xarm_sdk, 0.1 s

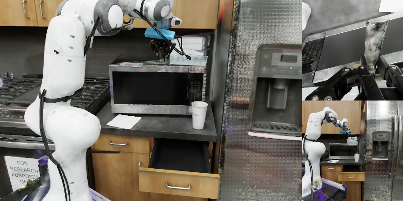R 689 107 367, 24 17 -96, -30 95 9, 25. Camera -383 -598 608, 76 55 -35, 59 -81 0
arm.set_servo_cartesian([689.3, 106.7, 367.4, 174.6, 16.0, -163.7])
arm.set_gripper_position(241)

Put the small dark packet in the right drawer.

arm.set_servo_cartesian([650.5, 82.0, 349.2, 172.9, 15.8, -171.2])
arm.set_gripper_position(3)
